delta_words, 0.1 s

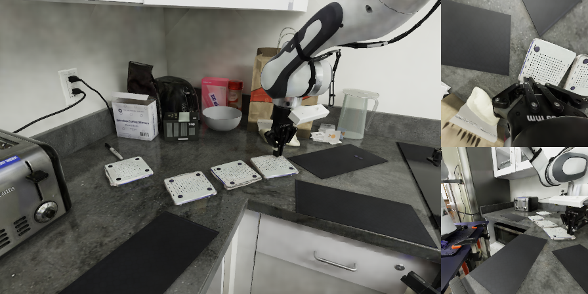R 203 409 765, -1 100 0, -82 -1 -58, 11. Camera 447, 1 46 89, 100 -3 0

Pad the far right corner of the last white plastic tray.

R right 4 up 3 near 3 tipright 1 close 11
